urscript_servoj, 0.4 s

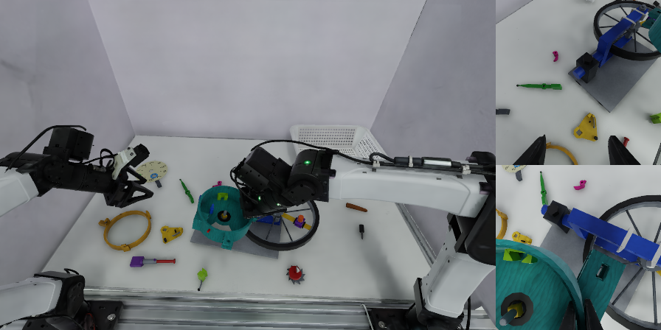R joints 70 102 89 -47 19 48, 208 0 196, 47 34 -81, 33 -92 -19, 8. L joints -6 57 48 -42 34 36, 248 278 206, 44 -61 -66, -81 -58 -1, 48. Camera -174 11 666, 75 0 -66, 2 -100 2
servoj([1.2135, 1.7826, 1.5614, -0.8133, 0.3356, 0.8349]) # right
rq_move(233) # right
servoj([-0.1060, 0.9919, 0.8293, -0.7371, 0.6017, 0.6280]) # left
rq_move(126) # left

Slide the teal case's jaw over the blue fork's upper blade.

servoj([1.2032, 1.8199, 1.5250, -0.8649, 0.3747, 0.7752]) # right
rq_move(255) # right
servoj([-0.1062, 1.0045, 0.8672, -0.7801, 0.5883, 0.6340]) # left
